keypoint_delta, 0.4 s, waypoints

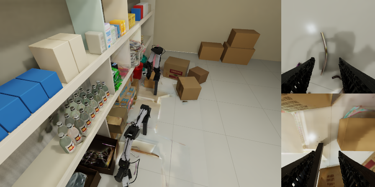R 124 1111 1718, 0 100 0, 26 0 97, 60. L -133 1333 425, 1 99 -16, -96 -4 -28, 62. Camera 1370, 0 64 77, 100 0 0

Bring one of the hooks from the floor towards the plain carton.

R500500500501500504499500496 L501528497513503503505496496
